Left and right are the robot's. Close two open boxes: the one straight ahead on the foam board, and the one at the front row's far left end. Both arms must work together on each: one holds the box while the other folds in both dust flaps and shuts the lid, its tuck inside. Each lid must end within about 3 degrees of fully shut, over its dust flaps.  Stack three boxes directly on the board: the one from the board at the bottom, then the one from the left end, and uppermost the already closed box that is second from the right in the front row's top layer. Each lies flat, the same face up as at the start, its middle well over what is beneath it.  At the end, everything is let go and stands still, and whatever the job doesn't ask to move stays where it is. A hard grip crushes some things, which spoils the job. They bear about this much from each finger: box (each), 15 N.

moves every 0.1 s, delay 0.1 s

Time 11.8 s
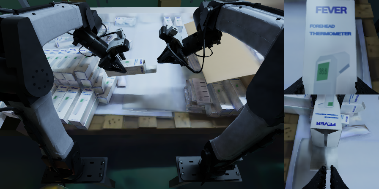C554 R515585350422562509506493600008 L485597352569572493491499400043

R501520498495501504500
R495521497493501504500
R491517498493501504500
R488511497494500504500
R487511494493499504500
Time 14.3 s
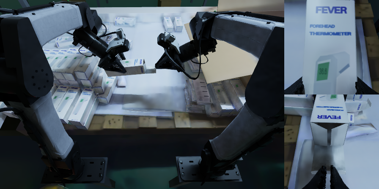C554 R513591349420560506507499600008 L485597352569572494491500400043

R515513502503498500500
R518518503503499500500
R513521503502501500500
R507521506502501500500
R496514505502501500500
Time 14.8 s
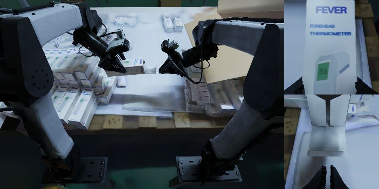C554 R517598349420560505506501600008 L485597352569572494491500400043

R488508505501501500500
R486496501500501500500
R485488497499500500500
R491478497
R495469499
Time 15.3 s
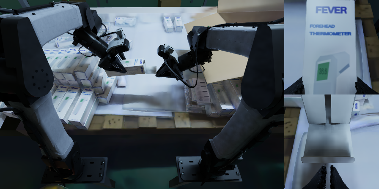C554 R514602349420560503507504600008 L485597352569572494491499400043

R494463503503501499500
R491460505504501499500
R486464504504501499500
R483467503505501499500
R483471502505501499500
